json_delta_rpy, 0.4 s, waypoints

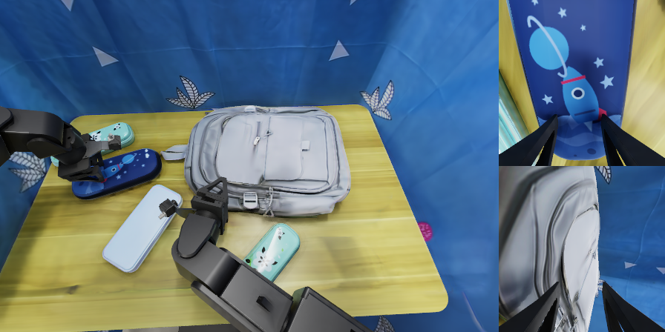R 434 93 81, 92 -24 -30, 29 -7 95, 43. L 493 423 51, 4 -3 -100, -94 -33 -2, 45. Base. Camera 217 24 558, 50 1 -87, 1 -100 -1

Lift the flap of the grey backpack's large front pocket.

{"right": {"position": {"x": -0.2, "y": 0.0, "z": 0.0}, "rotation": {"roll": 0.1, "pitch": 0.0, "yaw": 0.0}, "grip": 0.44}, "left": {"position": {"x": -14.0, "y": -7.4, "z": -2.6}, "rotation": {"roll": -0.3, "pitch": 0.5, "yaw": -0.4}, "grip": 0.46}, "base": {"forward": -0.1, "left": 0.0, "turn_left": 0.0}}
